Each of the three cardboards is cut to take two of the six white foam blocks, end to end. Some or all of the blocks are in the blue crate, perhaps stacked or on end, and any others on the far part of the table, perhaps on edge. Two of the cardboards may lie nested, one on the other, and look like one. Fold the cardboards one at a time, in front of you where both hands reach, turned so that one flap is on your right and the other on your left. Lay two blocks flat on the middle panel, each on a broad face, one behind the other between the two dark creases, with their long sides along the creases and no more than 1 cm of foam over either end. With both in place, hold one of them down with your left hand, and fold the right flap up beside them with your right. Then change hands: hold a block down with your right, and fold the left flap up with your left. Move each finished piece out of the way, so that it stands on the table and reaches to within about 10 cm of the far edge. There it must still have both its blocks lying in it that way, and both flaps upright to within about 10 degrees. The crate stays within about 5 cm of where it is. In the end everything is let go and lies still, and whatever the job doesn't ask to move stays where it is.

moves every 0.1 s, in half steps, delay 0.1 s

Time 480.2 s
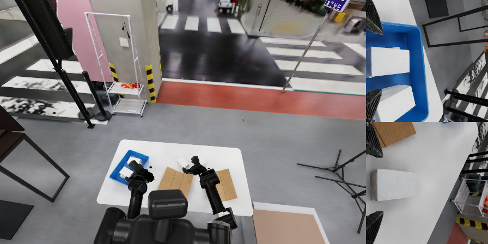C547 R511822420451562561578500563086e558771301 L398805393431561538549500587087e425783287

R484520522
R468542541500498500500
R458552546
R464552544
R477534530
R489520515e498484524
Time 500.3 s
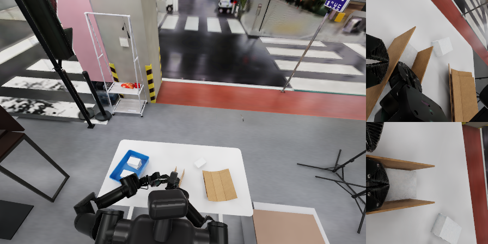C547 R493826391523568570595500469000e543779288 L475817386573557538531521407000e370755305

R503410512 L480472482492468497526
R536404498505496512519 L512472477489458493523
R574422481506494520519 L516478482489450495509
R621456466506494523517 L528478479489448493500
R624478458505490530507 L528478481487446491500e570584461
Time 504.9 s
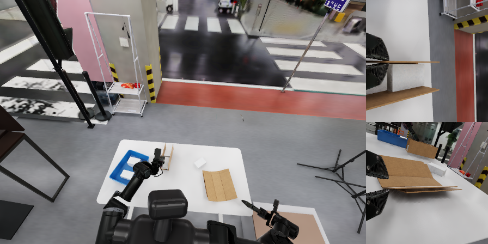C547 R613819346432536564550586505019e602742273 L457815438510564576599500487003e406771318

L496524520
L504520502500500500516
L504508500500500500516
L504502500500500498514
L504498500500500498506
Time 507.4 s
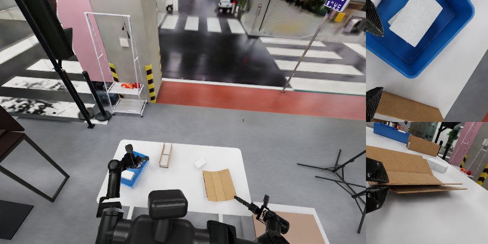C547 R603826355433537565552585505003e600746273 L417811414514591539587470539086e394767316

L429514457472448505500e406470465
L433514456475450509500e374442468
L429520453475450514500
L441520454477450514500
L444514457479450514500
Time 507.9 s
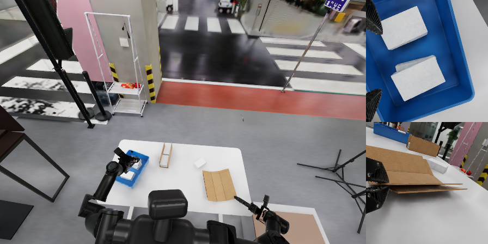C547 R603826355433537565552585505003e600746273 L400814404495598520556486582087e376757312

L440508462481450514500
L440508464481450514500
L464504481489472509500
L484498498497494506500
L496500500
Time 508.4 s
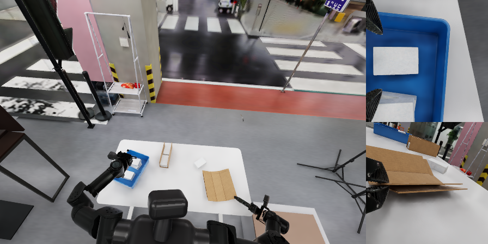C547 R603826355433537565552585505003e600746273 L391815397484599505529500596087e366742316

L494500501
L494500501
L494498503
hold
hold
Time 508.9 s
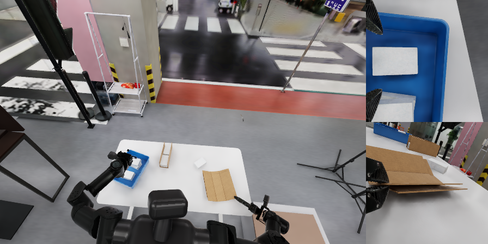C547 R603826355433537565552585505003e601744271 L390815397483598505529500596087e366742316

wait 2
R488468501
R478436500500502500498
R431432495500502498498
R386452487498504500498
R353466478496504502498
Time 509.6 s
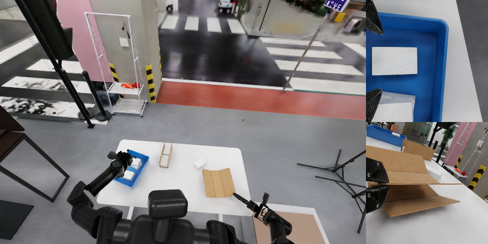C547 R589814357438537569553585502003e603736257 L390815397483598505529500596087e366742316

R351470481498504502498
R352474484500504502498e470514419
R359482492500506502498e460536424
R357484498502506504498
R357490498502508502498
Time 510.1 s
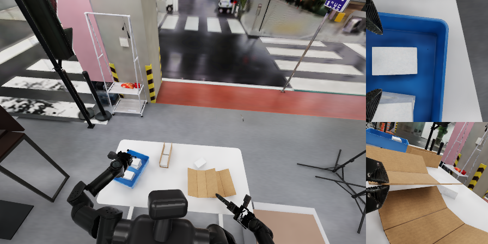C547 R558811355442538572554584498003e598736241 L390815397483598505529500596087e366742316

R355506492500508502498
R353510494502506504498
R357522496502506504498
R359532498500506504498
R385538497501506506498
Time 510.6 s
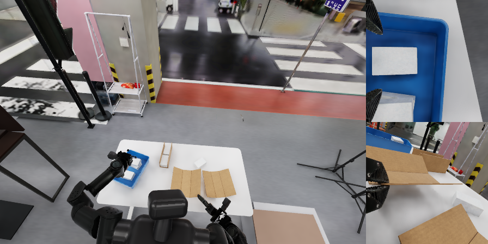C547 R525817354448539576554584494003e585749234 L390815397483598505529500596087e366742316

R409540499501504506498e431560495
R456546498
R484544500
R500528502500500498515
R500512500500500500515
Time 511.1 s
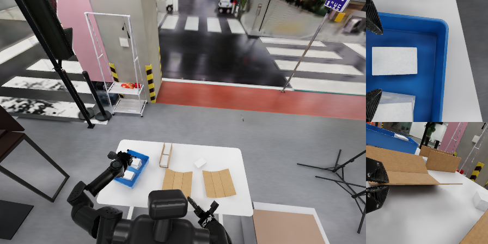C547 R514827354449537577552585494004e575760233 L390815397483598505529500596087e366742316

R500500500500500500513
R500502500498500500505
hold
hold
hold
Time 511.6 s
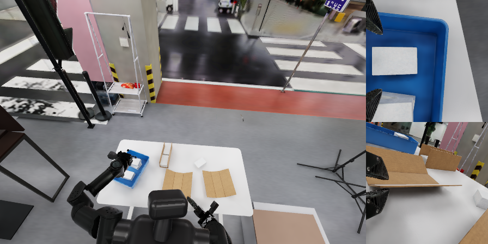C547 R514827354448537577552585494016e576758233 L390815397483598505529500596087e367743316

hold
R518488474 L494534501500498500495
R535474448 L488568503500496500495
R546474459508490483484 L487586495498498500495
R545476486517480466484 L489582495e511512505
R538478520522474458489 L492554497e505500508
R528484535524472455500 L496528496
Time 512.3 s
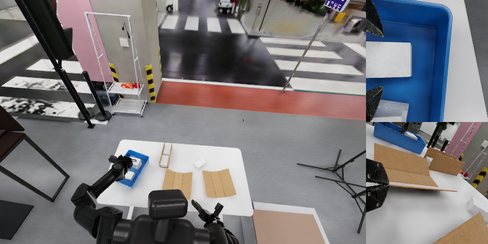C547 R522822348446540574567574509000e584750232 L387832398483598505528500596082e369745317

R526484544526470455500 L500508502500500500465
R526484544524470455500 L502506500500500498465
R524486544524470455500 L504502502500500498470
R525484546526470455500 L502500500500500500486
R522486542524470455500 L502500500500500500488e495484507
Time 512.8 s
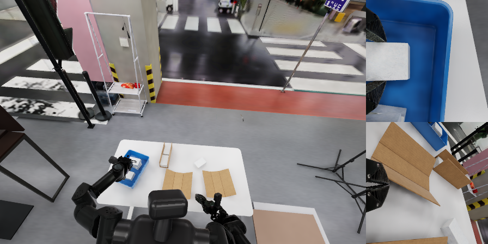C547 R529819359445547569583536542000e594746244 L386833398483598505528500596059e369745317

R522488542524470455500 L504500500500500500488e493482509
R522486542524470455500 L500500500500500500488
R522488540524470455500
R522488540524470455500
R522488540522470456500
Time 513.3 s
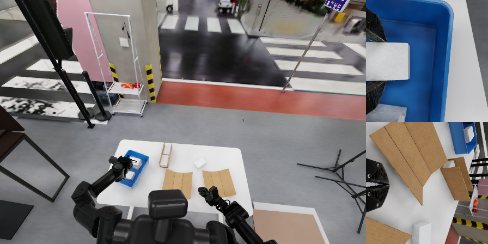C547 R535816369448555565574491567000e600742254 L387833398483598505527500596059e368743318

R514494525511482473500
R505496510503496492500 Le496488504
Le496490504
hold
hold
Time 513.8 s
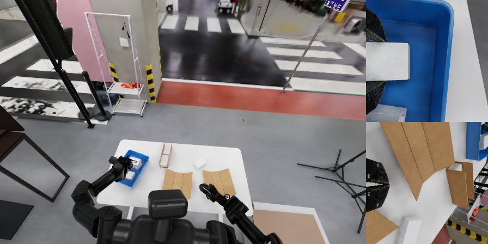C547 R537815372450558565567479571000e602740259 L387833398483598505527500596059e367741319

hold
L504464500
L504426500500502500490
L525390508504518500490
L543376508504534500490
L587406505502546498490
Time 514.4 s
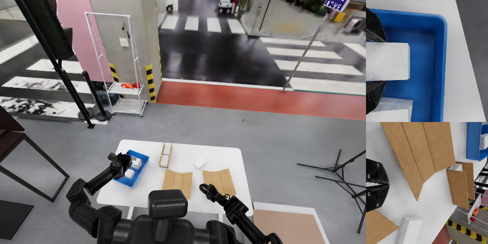C547 R537815372450558564567479571000e602740259 L391815397483598506539501592059e366737319

L615440505502548498490
L637476501502548498490
L639492498502546500490e539506548
L640500496500546500490e546504554
L641498498500548500490
